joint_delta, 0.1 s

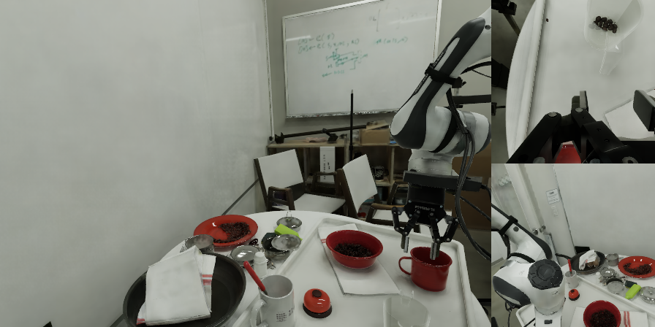R joints -8 12 -15 -145 45 136 21, 388 -88 146, 2 48 -88, 99 11 8, 46. Camera 388 575 527, 57 -79 -24, -82 -57 -8

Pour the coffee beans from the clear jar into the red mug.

R501533506534512453542514
